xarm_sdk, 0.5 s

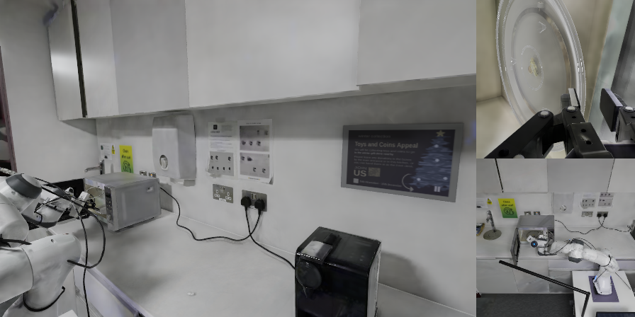R 748 -427 68, 15 -80 -58, -10 57 -82, 26. Camera -759 83 554, 63 -77 -13, -78 -63 -1
arm.set_servo_cartesian([747.6, -426.7, 68.2, -125.3, 0.4, -170.0])
arm.set_gripper_position(255)

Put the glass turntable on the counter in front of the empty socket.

arm.set_servo_cartesian([754.1, -449.6, 68.8, -125.0, 0.2, -170.1])
arm.set_gripper_position(254)
